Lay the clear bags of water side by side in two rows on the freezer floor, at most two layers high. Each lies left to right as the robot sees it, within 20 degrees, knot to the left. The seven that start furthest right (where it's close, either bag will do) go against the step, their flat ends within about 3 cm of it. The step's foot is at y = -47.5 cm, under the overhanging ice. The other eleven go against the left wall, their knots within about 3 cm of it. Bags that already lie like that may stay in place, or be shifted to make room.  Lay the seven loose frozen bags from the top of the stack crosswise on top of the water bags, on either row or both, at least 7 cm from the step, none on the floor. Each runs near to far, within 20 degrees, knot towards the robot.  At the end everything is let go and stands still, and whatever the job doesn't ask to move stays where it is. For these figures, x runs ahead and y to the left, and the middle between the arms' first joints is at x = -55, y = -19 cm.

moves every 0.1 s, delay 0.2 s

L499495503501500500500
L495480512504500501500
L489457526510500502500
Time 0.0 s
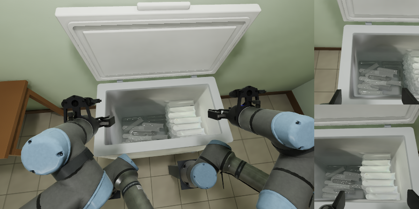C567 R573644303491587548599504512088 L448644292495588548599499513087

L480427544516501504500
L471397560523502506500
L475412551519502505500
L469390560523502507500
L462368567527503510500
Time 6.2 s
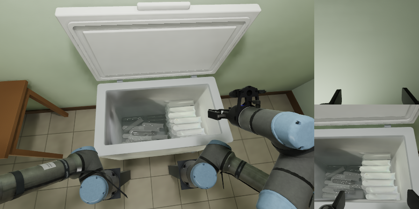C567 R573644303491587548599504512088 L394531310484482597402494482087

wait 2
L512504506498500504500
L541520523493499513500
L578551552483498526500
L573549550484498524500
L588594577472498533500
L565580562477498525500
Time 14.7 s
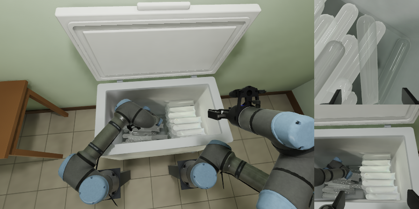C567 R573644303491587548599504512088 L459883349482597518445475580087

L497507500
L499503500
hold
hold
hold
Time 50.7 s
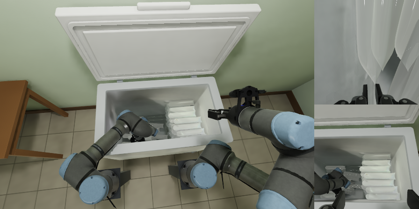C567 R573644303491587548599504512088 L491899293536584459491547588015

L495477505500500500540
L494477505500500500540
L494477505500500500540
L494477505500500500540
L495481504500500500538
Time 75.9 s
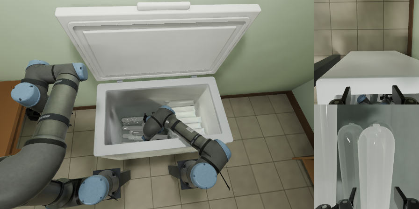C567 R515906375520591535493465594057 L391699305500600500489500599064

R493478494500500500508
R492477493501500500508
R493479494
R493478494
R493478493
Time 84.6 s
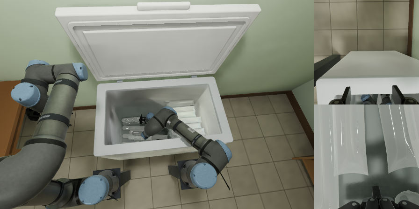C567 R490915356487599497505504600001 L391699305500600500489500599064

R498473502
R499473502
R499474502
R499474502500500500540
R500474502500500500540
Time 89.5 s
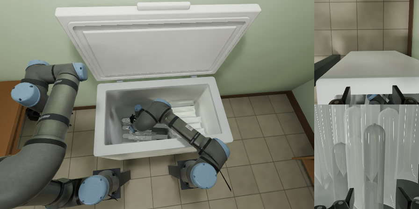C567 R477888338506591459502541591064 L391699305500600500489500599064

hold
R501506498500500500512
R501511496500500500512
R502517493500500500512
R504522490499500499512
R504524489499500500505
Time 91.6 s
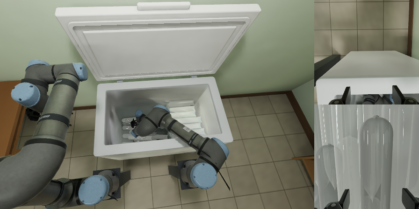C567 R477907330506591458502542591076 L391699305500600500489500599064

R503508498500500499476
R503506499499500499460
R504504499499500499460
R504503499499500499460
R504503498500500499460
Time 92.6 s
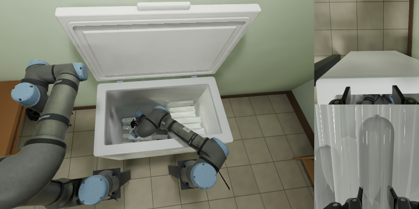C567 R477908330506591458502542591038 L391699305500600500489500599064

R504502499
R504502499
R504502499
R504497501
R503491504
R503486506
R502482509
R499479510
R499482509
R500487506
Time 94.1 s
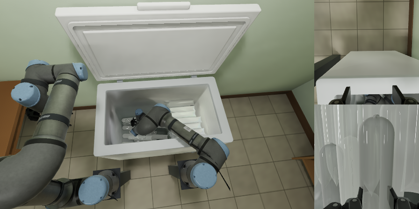C567 R477902333506590458502542591038 L391699305500600500489500599064

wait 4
R506501504502500500490
R522502514508501499490
R544500527515503499490
R566496538522505499490
R581489544527507498490
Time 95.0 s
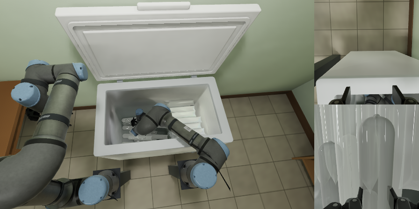C567 R480902335506592461502539592038 L391699305500600500489500599064

R584484543527508498490
R571482535523507498490
R550485524516505499490
R530490514510503499490
R516494507505502500490
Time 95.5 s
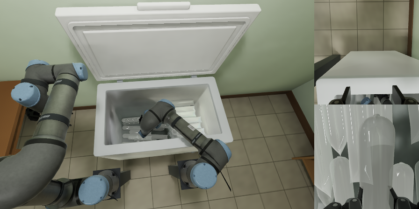C567 R501900346506598483508516598038 L391699305500600500489500599064

R507497504
R503499502
hold
hold
hold
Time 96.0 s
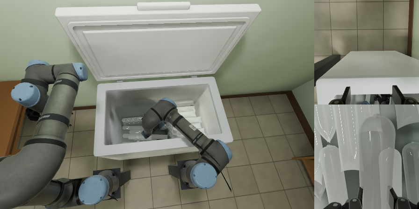C567 R506898348506599489511510599038 L391699305500600500489500599064

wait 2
R504503507505497499490
R515506524517491496490
R525505540528486493490
R528504542531485492490
R523501533525488494490
R515500521516492496490
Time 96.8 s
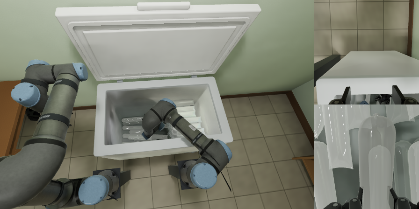C567 R510898355509599505504495600038 L391699305500600500489500599064

R509500510509495498490
R505501503504498498490
R503501500
R502501498
R501501498
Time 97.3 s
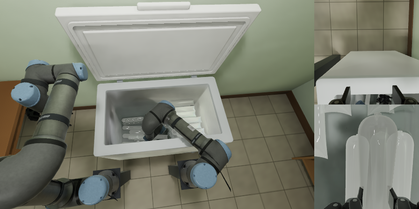C567 R513898361511597520497480598037 L391699305500600500489500599064

R501501498
hold
hold
hold
hold
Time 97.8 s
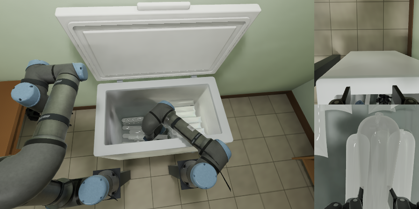C567 R514899360512597520496480598037 L391699305500600500489500599064

R500506501
R500512503
R500517505
R501520506
R502521506
R502519506
R502516505
R502513504
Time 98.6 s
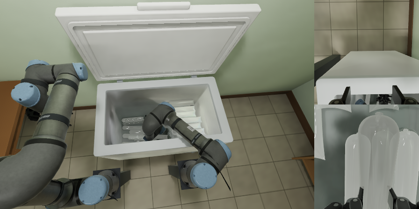C567 R514904361512597520496481598036 L391699305500600500489500599064

R502512503
R502508503500500500520
R502506502500500500520
R501503502500500500520
R501502501500500500520
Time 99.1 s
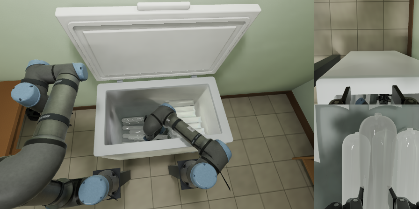C567 R514907362512597520496481598036 L391699305500600500489500599064

R501501501500500500520
R501500501500500500505
hold
hold
hold
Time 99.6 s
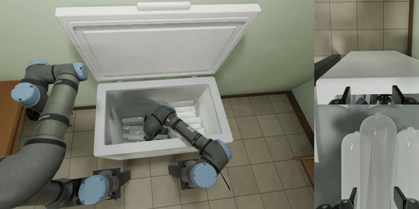C567 R515908363512597520496481598056 L391699305500600500489500599064

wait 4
R498494499
R498488497
R497482497
R495478497
R495481497
R495480497501499501508
R495480497501499501508
R495478496501500501508
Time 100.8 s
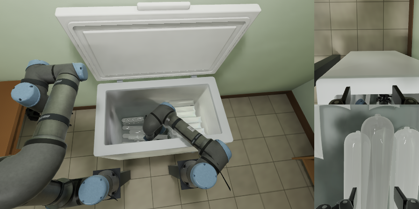C567 R514903361512597519496481598056 L391699305500600500489500599064

R495477496500500500508
R496478496
R496477496
R496477496
R495476496
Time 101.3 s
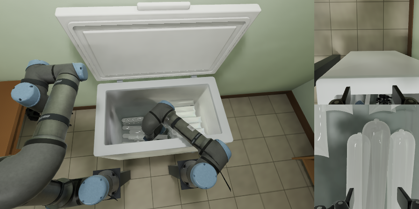C567 R514897360512597520496481598065 L391699305500600500489500599064

R495476496
R495478497
R496483498
R497489499
R498493500
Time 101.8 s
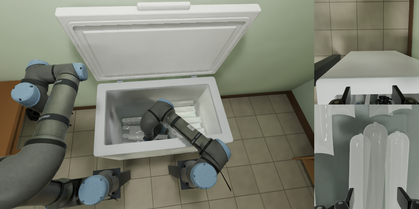C567 R513890359512597519496481598065 L391699305500600500489500599064

R498496501
R498497501
R498498501
R498499501
hold
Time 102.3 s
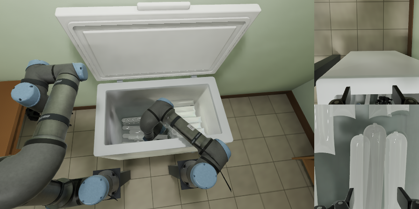C567 R513889358512597519496481598065 L391699305500600500489500599064

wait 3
R500504496497500501500
R500513484489500501500
R500523467479501502500
R500529451468502502500
R500529439462504503500
R499524437461505504500
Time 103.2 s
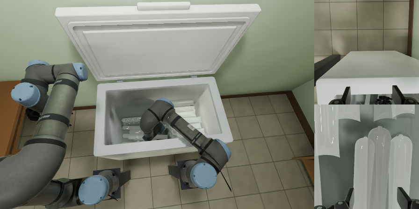C567 R511891356511599512497488599065 L391699305500600500489500599064

R499515447467505504500
R499509462477504503500
R500505476486503502500
R501503487492502501500
R502502492496501500500
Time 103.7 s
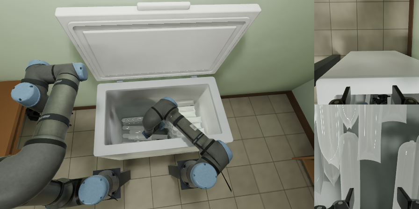C567 R510897340507597476500524597065 L391699305500600500489500599064

R503502495
R503502496
R503501497
R502501498
hold
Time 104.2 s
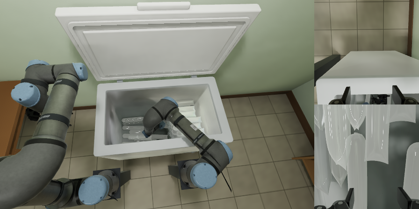C567 R511897338507596473501527596065 L391699305500600500489500599064

hold
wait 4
R499505501500500500460
R499510500501500500460
R499515499501500500460
R499518498
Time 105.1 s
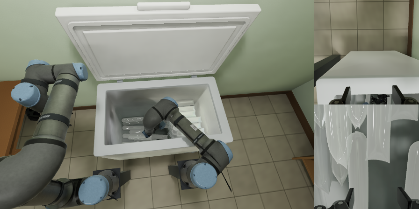C567 R511898337507596473501527596065 L391699305500600500489500599064

R499520498501500500460
R499520498501500500472
R499522498501500500486
R500523497501500500487
R500524497501500500493
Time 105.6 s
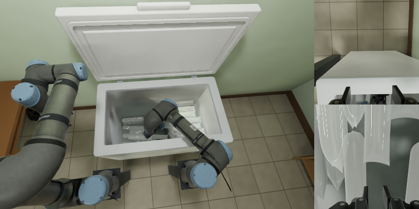C567 R511903337507596474501526596022 L391699305500600500489500599064

R500524497
R500521497
R500521497
R500521497
R500522497
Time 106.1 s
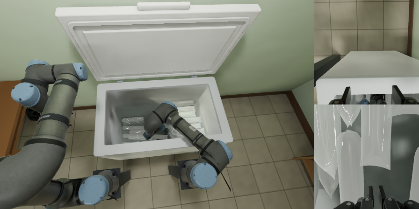C567 R511911336507596475501525597012 L391699305500600500489500599064

R500523497
R500520497
R499517498
R498513498
R497511498
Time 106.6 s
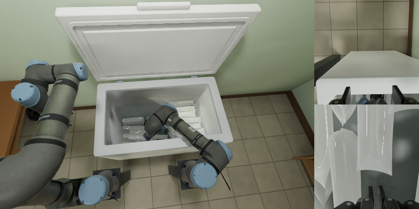C567 R511917335507596475501525597012 L391699305500600500489500599064

R497509498
R493507499
R489504499499500500500
R485503500
R482501500498500501500
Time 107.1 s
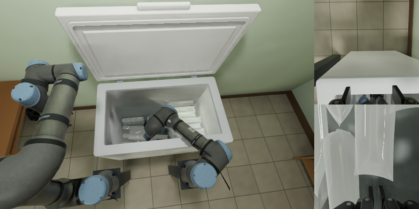C567 R511920335507596475501525597012 L391699305500600500489500599064

R480501500
R480500500
R479500499498500501500
R477499499
R477499500498501502500
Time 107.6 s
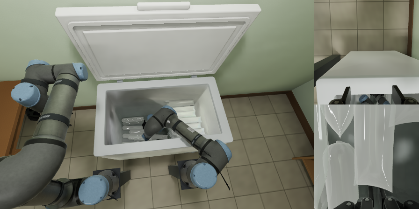C567 R506920335507596473501527596012 L391699305500600500489500599064

R479499500
R479500500498501501500
R478500500
R478500500498500501500
R478500500
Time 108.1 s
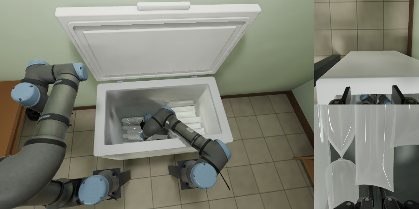C567 R500920335505596472502528596012 L391699305500600500489500599064

R479499500498500501500
R479499500
R479499500498500501500
R479499499
R481500499
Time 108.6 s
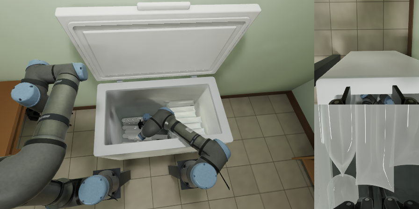C567 R494920335505595470502530595012 L391699305500600500489500599064

R484500499
R486500500
R488500500
R495496500
R500492501
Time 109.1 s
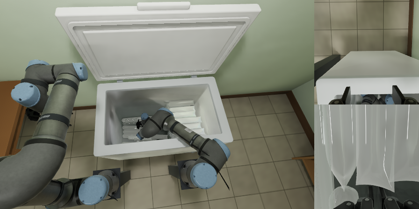C567 R489920335504595469501531595012 L391699305500600500489500599064

R502486502
R501480504
R500477505
R499475506
R498474506
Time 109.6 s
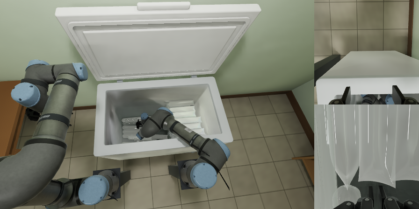C567 R489917335504595469501531595012 L391699305500600500489500599064

R498474506
R498474506
R498475506
R498475506500500501540
R498474506500500501540
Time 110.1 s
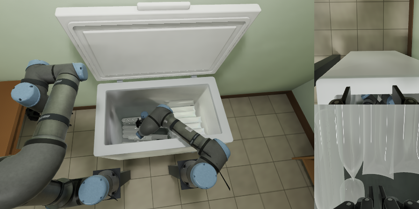C567 R489911336504595469501531595012 L391699305500600500489500599064

R498474506500500501540
R497474506500500500540
R497474506500500500540
R497477505500500500529
R498483504500500500514
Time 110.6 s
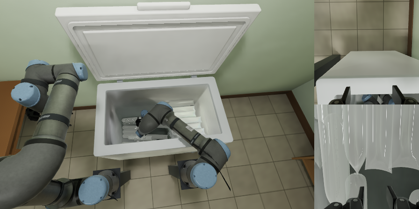C567 R489903338504595469501531595050 L391699305500600500489500599064

R499489503500500500513
R499493502500500500507
R499496502
R498497502
R499499501
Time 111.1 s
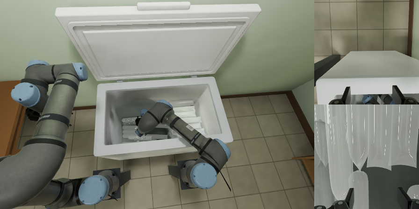C567 R489899338504595469501531595065 L391699305500600500489500599064

hold
hold
hold
R527505490499498492500
R578506471498493477500
R605504462497490469500
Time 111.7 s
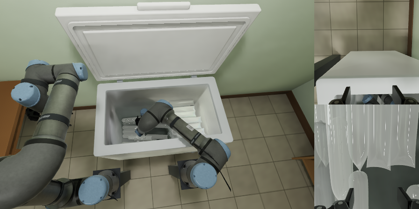C567 R489898339504595469501531595065 L391699305500600500489500599064

R593502466497491473500
R565499476498493481500
R537498486499495489500
R518498493500497495500
R508499496500498497500
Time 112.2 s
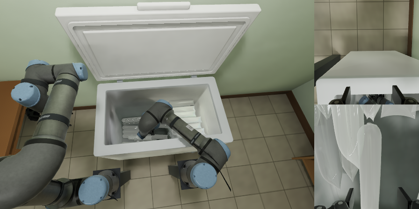C567 R512900331528590468502533594065 L391699305500600500489500599064

R504499498
hold
hold
hold
hold
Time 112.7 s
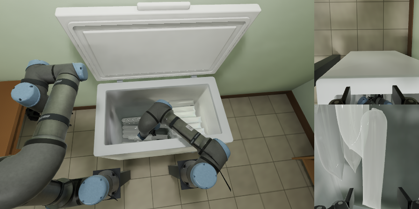C567 R516899329533589468501533594065 L391699305500600500489500599064

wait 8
R502506498
R504511496
R505517494
R508521492
R508523491
R508523491
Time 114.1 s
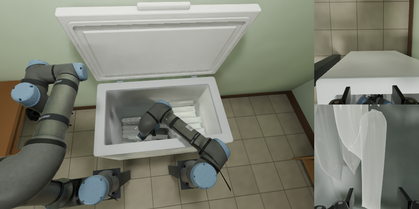C567 R516902329532589468501533594065 L391699305500600500489500599064

R507518493
R507518492
R508519492
R508520491
R509522491
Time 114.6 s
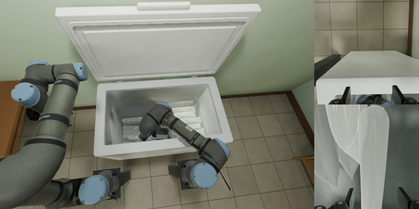C567 R517907327532589468501533594065 L391699305500600500489500599064

R509523491
R509523490
R509522491
R508519491
R507516493
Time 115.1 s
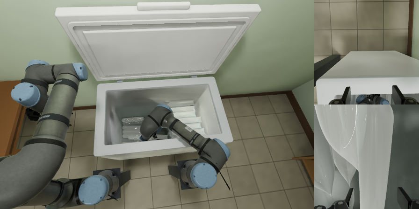C567 R520914325532589468501533594065 L391699305500600500489500599064

R506513494
R506512494
R505511494
R505510495
R504508495501500499460
